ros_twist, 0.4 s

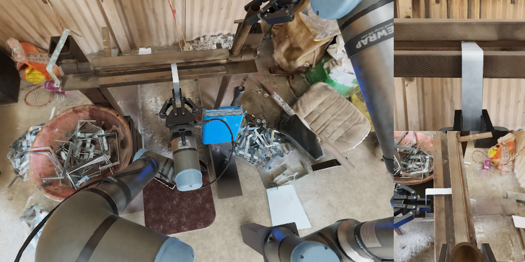R 629 -195 945, 17 64 -75, 99 -9 15, 31. L 583 1 692, 100 -2 -4, -1 -100 2, 18. Camera 228 23 1286, 33 -11 -94, -16 -99 6

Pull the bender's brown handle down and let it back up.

right_twist: {linear: {x: 0.000, y: 0.000, z: 0.000}, angular: {x: 0.00, y: 0.00, z: 0.00}}
right_gripper: {position: 0.031}
left_twist: {linear: {x: 0.012, y: 0.000, z: -0.002}, angular: {x: -0.01, y: -0.06, z: 0.00}}
left_gripper: {position: 0.000}
